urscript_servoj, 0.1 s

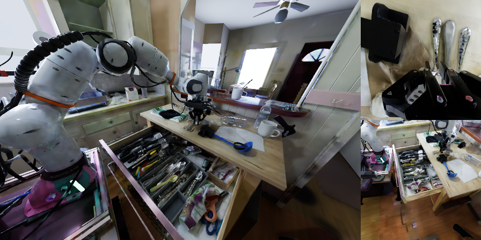R joints 1 41 -12 -79 6 116 -31, 706 -106 30, -6 -3 -100, -34 94 -1, 26. Camera 162 -539 405, 59 67 -46, 76 -65 3
servoj([0.0216, 0.7175, -0.2152, -1.3813, 0.1113, 2.0321, -0.5467])
rq_move(179)

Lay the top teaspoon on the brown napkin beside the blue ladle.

servoj([0.0233, 0.6399, -0.2205, -1.3815, 0.0981, 1.9393, -0.5473])
rq_move(90)
